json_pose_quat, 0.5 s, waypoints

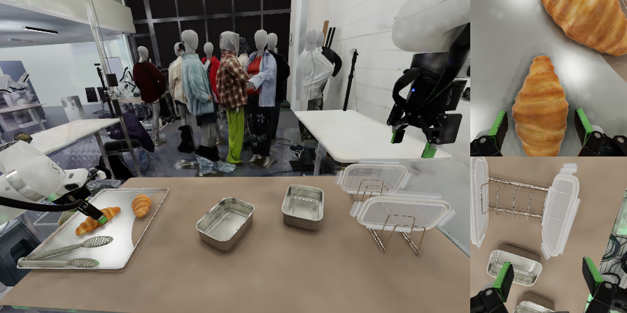R 436 -446 284, 0 0 -100, -100 -10 0, 81. L 506 498 24, 31 -17 -93, -48 -88 0, 80. Camera -42 -42 504, 91 6 -42, 4 -100 -5
{"right": {"position": [0.436, -0.446, 0.284], "rotation": [0.000, -0.741, 0.672, 0.000], "gripper": 0.081}, "left": {"position": [0.506, 0.498, 0.024], "rotation": [0.045, 0.953, -0.243, 0.175], "gripper": 0.080}}

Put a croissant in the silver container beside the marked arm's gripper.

{"left": {"position": [0.507, 0.498, 0.021], "rotation": [0.046, 0.952, -0.243, 0.178], "gripper": 0.037}}
